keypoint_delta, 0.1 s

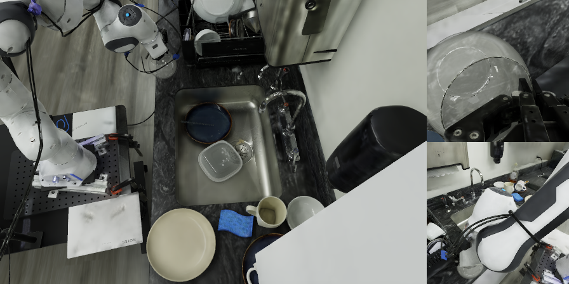R -216 871 884, 14 88 46, 28 -48 83, 6. Camera 974, -1 89 45, 100 1 0

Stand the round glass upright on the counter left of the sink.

R501506505506495510503499500
